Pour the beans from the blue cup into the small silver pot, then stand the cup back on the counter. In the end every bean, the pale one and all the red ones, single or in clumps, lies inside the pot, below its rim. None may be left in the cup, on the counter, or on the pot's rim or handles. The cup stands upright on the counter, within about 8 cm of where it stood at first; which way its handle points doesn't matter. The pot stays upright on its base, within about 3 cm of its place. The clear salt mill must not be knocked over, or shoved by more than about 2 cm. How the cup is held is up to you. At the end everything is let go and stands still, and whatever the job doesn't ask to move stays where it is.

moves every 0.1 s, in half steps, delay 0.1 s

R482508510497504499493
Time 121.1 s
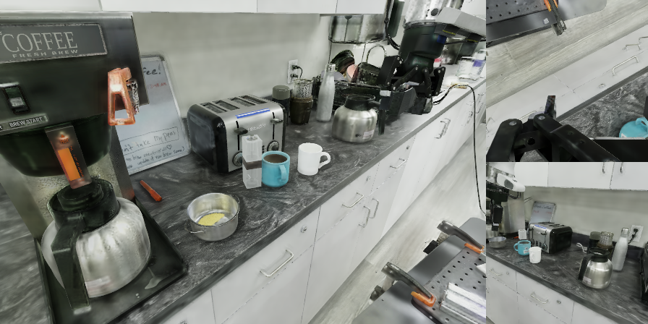C530 R581549378484596477406478475088e655466294

R467514522493506498493
R444524535489512497488
R423528547484516497494
R411528555482518496495
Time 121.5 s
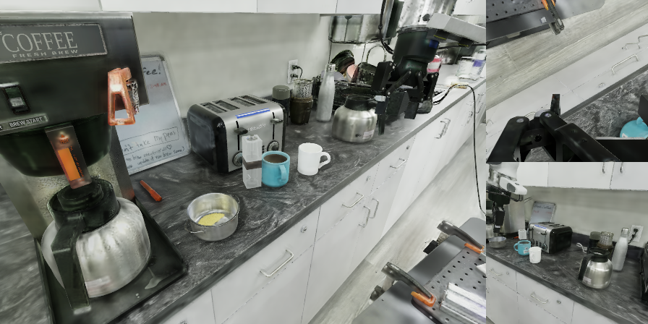C530 R577552381484595475405478478075e652464299

R425520546486514496500
R424522549484514495494
R419522548484518495494
R410524553482520496494
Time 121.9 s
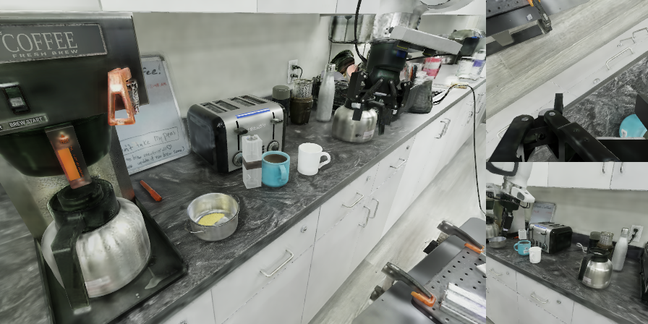C530 R568557387484594469403479486068e643460311

R422518545484518497500
R421522548482518497493
R417526549482520496493
R410528551479524494494
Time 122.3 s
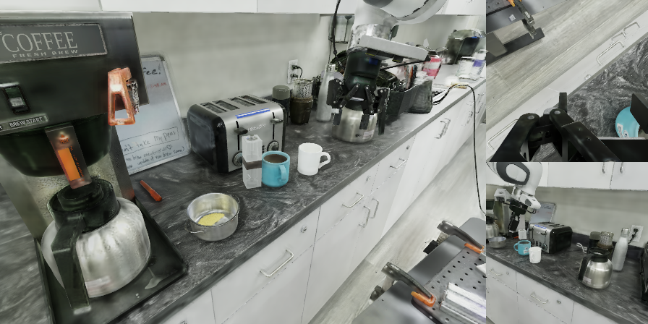C530 R559561392482591463402479495061e635460324

R422524543484520495500
R420528544480520496494
R416530545477524495494
R410534547475526494495
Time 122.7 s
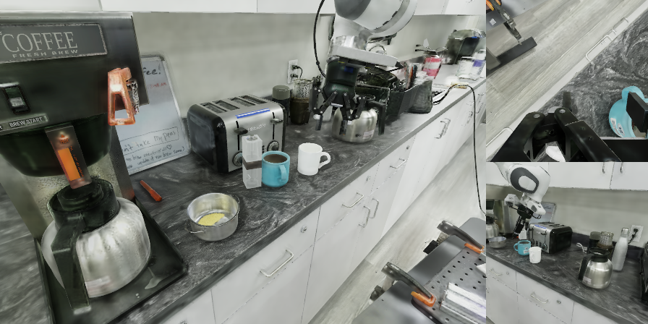C530 R549566397480588457402481506055e627462336

R408540546470530491493
R410542541468532492493
R424536532468528492494
R436530523468526492494
